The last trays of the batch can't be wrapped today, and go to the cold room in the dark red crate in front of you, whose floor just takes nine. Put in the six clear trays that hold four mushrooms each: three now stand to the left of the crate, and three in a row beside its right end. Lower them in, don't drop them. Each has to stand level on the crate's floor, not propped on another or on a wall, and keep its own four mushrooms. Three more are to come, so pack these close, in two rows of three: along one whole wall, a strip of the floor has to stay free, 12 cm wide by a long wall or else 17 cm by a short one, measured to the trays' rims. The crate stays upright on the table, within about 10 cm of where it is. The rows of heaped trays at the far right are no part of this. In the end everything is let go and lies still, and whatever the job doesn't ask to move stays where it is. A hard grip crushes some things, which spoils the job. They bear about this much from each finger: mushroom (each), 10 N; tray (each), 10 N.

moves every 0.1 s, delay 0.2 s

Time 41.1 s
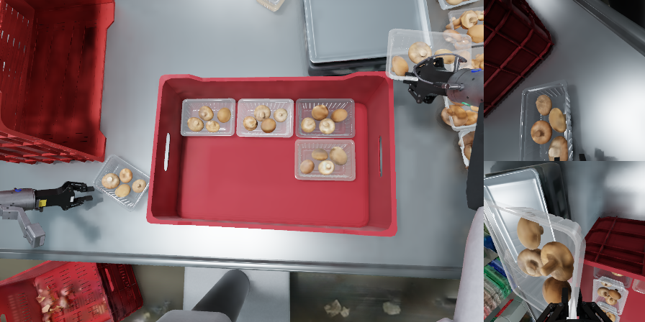C577 R565666327474583550485548413007e559606217 L358718268563577515454552428025e321631188

R425492505502496500500e494483499
R425499500501495500500e493485502
R427503498501496499500
R426509494501496500500
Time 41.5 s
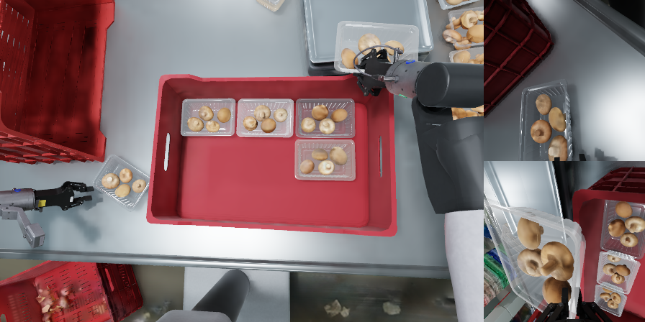C577 R537662330472581551487549414007e557601216 L358717268562577515454552428025e321631188

R425512491501496500500
R427518488500496500500
R428522485499496500500
R431527481499496500500
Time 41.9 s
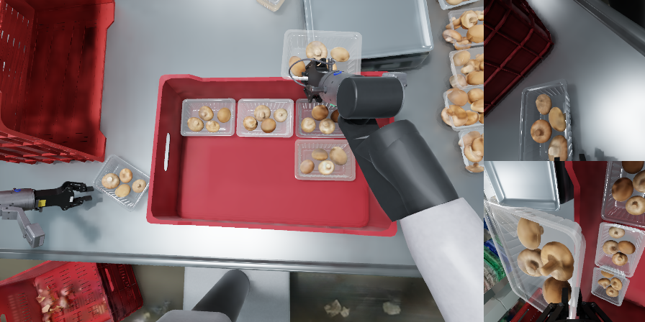C577 R510666328471580552490551415007e554598219 L358717268562577515454552428025e321631188

R433530478500496500500
R436535474499497500500
R438537472498497500500
R441540469498497499500
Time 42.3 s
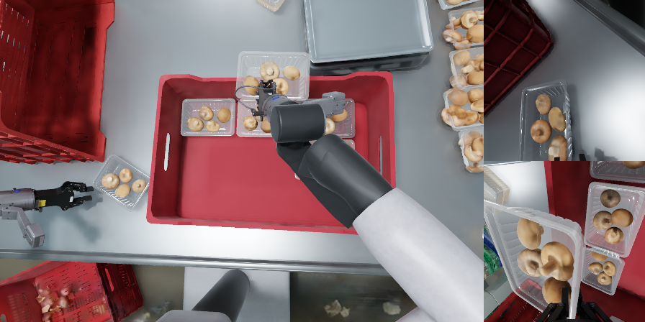C577 R484676322469580551492552415007e548599226 L358717268562577515454552428025e321631188

R444542466498497499500
R447545462498497500500
R450546461498498500500
R454549458497498499500
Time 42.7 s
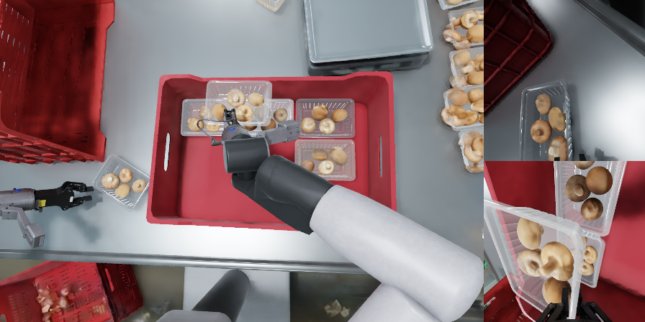C577 R462691311469581551494551414007e540604234 L358717268562577515454552428025e321631188

R456549456497498499500
R462548457497499500500
R466545458496499500500
R475537465497499500500
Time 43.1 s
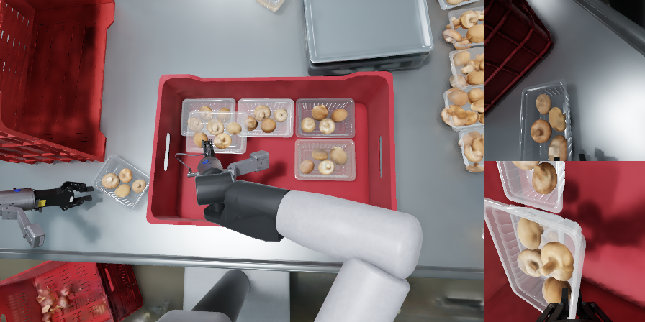C577 R448707299470581550495551414007e532614241 L358717268562577515454552428025e321631188

R479530471
R487520480498500500500
R490514485
R494505495
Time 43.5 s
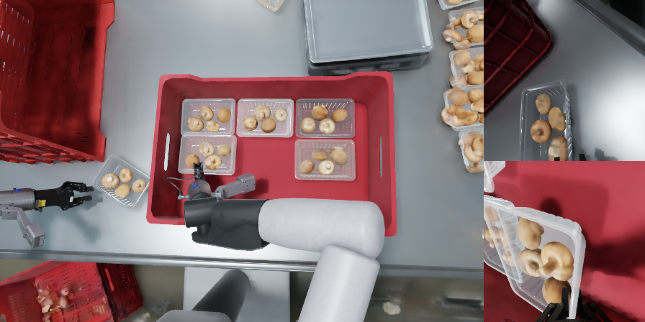C577 R437722285470583547496548413007e525627245 L358717268562577515454552428025e321631188

R497502498
hold
hold
hold
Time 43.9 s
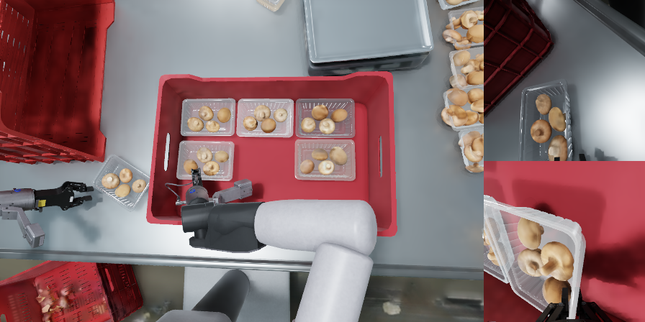C577 R435725282470583546496547412007e523630245 L358717268562577515454552428025e321631188

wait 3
R500502501 L502503500
R500503501 L504505501
R499505502 L511511502
R498508503 L518516503500499499500
R498508505 L522521503
R499507505 L521524502
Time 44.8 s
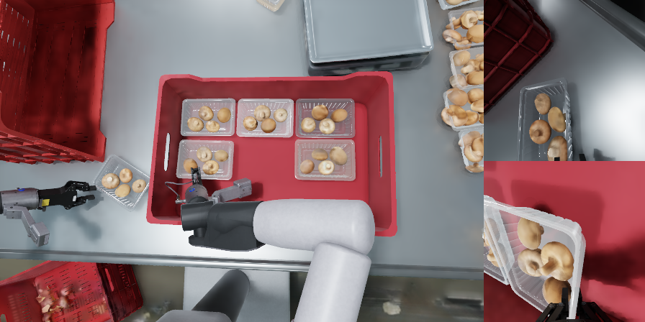C577 R435726283470583547495548412007e523630245 L359720269562577516455552427025e321633189

R500504505 L517520501
R501502503 L512515501
L506509501
L504505501
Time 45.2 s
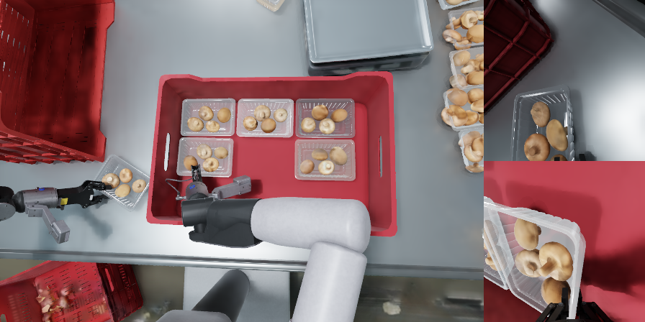C577 R434727285470583547495548412007e521631245 L366727270562577516455552427025e322637191

L502503500
L501502500
hold
hold
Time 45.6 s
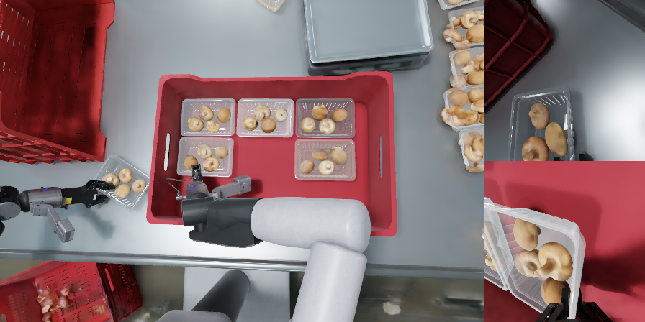C577 R435728285470583546495547412007e521631245 L368730270562577516455552427025e323639192

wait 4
R500500500500500500519 L501500500500500500482
R500500500500500500519 L501500500500500500482
R500500500500500500514 L500500500500500500489
hold
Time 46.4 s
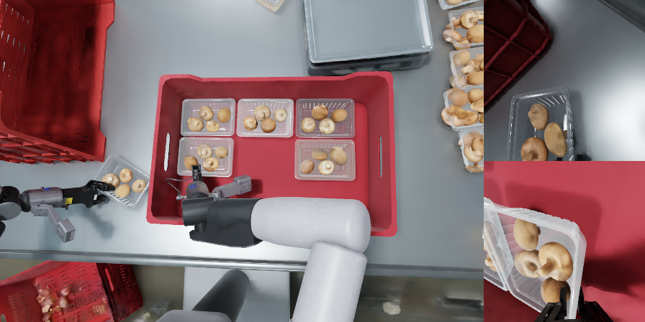C577 R435728285470583546496547412012e521631245 L368730270562577516455552427019e323639192

hold
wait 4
R501498499 L501495500
R502495497 L502491501
R504488493499499501500 L503479504
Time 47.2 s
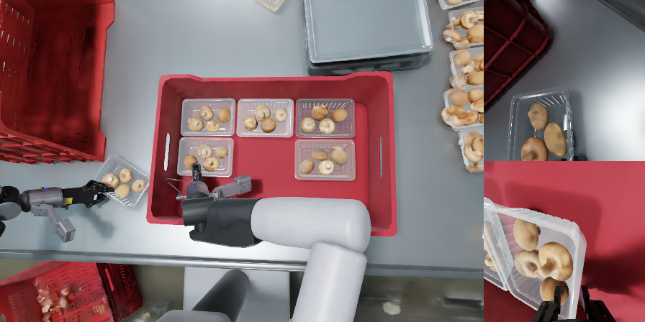C577 R435728285470583546496547412026e522631245 L368730270562577516455552427007e323638192

R506483490 L503470507
R512473488499500501500 L505457512501499500500
R515466486497500502500 L507449515500499499500
R530457490495503505500 L511440520500498499500
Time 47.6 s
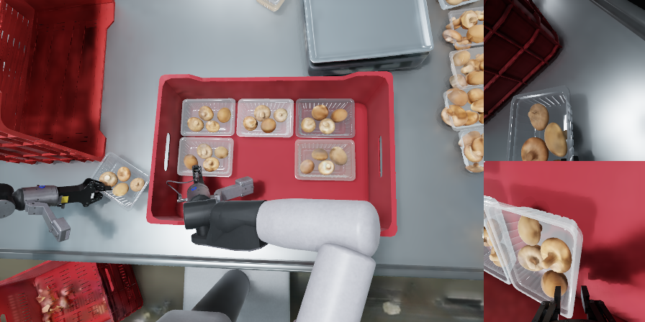C577 R437723282469584545496546411026e526627244 L370722271562577515456551426007e322635191

R544452494493506507500 L514436523501497499500
R553453498494509509500 L521434523501496499500
R556455500495510510500 L524436522501494499500
R559461497496510510500 L532440520501493499500
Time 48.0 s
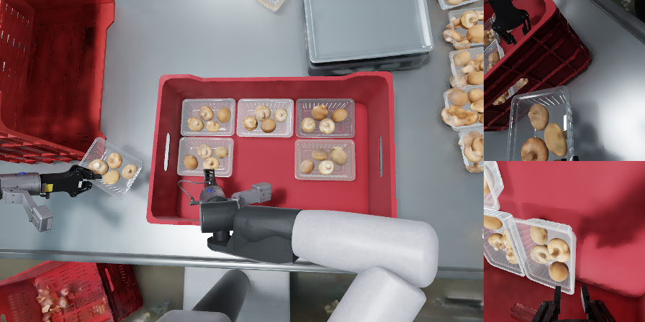C577 R450707278465585539489537408026e542618235 L375699278563576516460550423007e321631190

R561463498497510510500 L537445518501491500500
R561467496498510510500 L545454514501490500500
R562468497500511510500 L549462510502489500500
R562471494501510510500 L552473505502489500500
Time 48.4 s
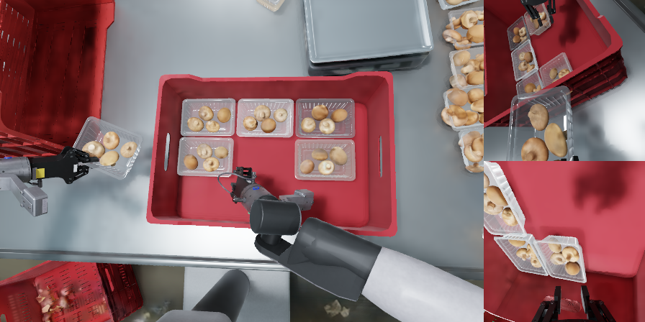C577 R473692276458583538473528408026e563613210 L387678286560576524471548418007e321630193

R562473493502509509500 L553479502501489500500
R563476493502507506500 L555488500501489500500
R564477493503504504500 L557493499501489500500
R560480496503503502500 L559503495500491501500
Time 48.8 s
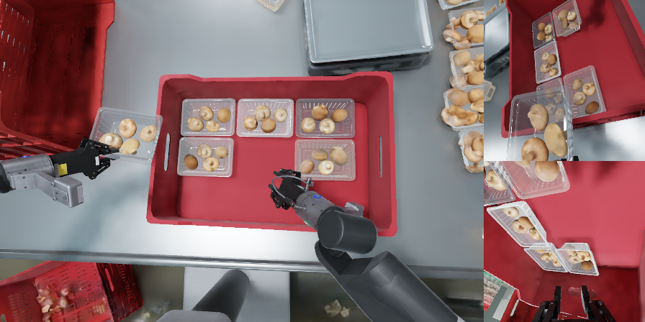C577 R498682272453578542461525411026e573622180 L406669289554577535487549414007e324633201

R554484497503502500500e495504468 L561508493500492501500
R552486496503499497500e497494477 L562516491500493501500
R556493492500497495500 L562522491500493501500
R560492493501495493500 L552524491499496500500
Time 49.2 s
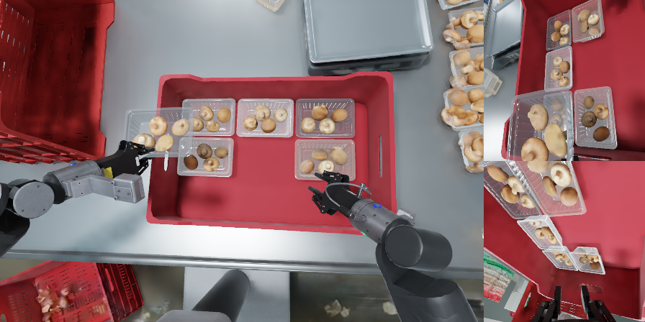C577 R520674270453575546460529413026e572629163 L428671288545578544501549413007e333641215

R563491493502493491500 L543522491499499500500
R562496491502492490500 L535526494
R560498492502492489500 L537530493499499501500
R550499493501493490500 L541540492
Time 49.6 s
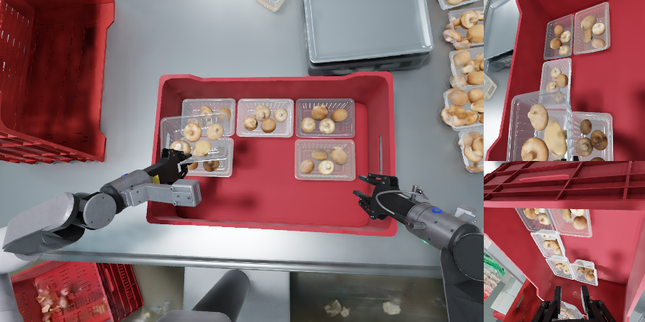C577 R540669268455577545471535411026e571622159 L445679286542578547506549413007e345648227

R540500494501494491500 L546547491
R527501495501496494500 L545555489497503501500
R518502496500498496500 L543558489497504501500
R508501498e497486502 L537555491498505501500
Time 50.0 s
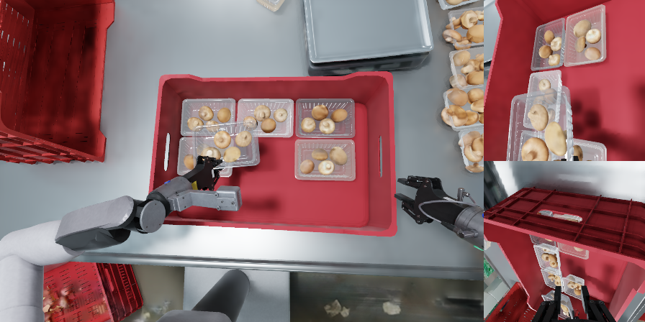C577 R561667266461581543488542410026e570611159 L464695284541578547506549413007e361660231

R504500499 L532552491498506501500
R502502498 L523542494499505501500
L517535495499504500500e515514492
Re497486502 L511523497
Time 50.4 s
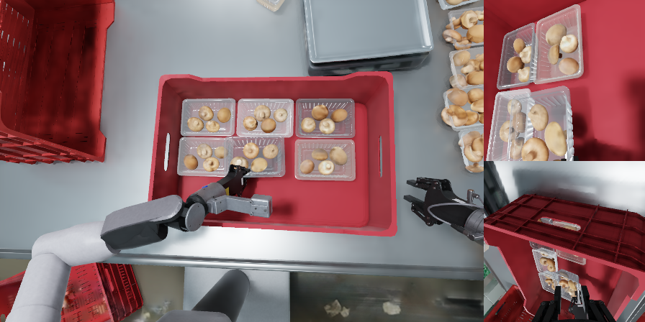C577 R564668265463582543491543410026e570607159 L477714282543579543500548412007e371669230

Re496483502 L506516497499501500500
R502502498 L504506500
L501502500
R499499502
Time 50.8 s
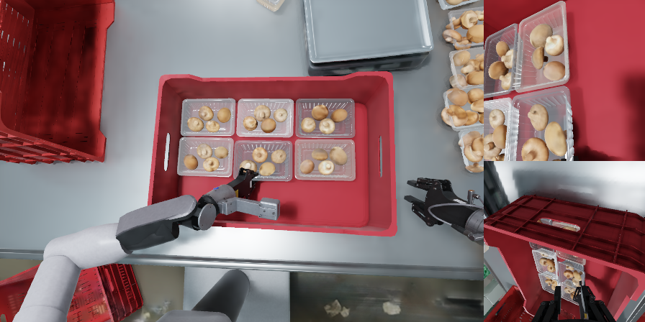C577 R564668265463583543491542410026e569603159 L482724280544580541496547412007e376673228

hold
hold
hold
hold
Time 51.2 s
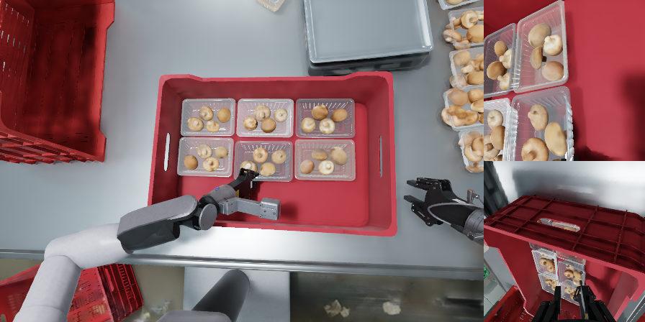C577 R564668265463582543491542410026e569603160 L482725280544580541496547412007e376673228

hold
hold
L500502500
L499504501
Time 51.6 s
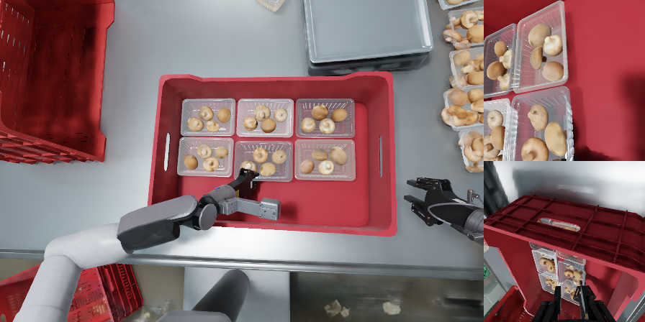C577 R564668265463582543491542410026e569602160 L482725280545580541496547412007e376673228

L498508504500501500500
L498510506
L497508507
L498504506
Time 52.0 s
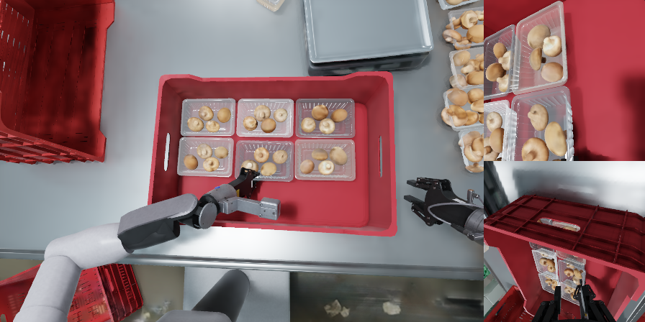C577 R564668265463582543491542410026e569602160 L483726281546579540495547412007e376673228

L499502503
hold
hold
hold
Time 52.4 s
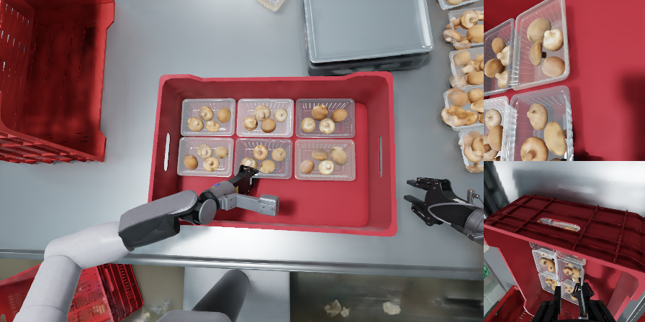C577 R564668265463582543491542410026e569602160 L482728283545580540495547412007e376673228

L501500500500500500519
L501500500500500500519
L500500500500500500513
hold
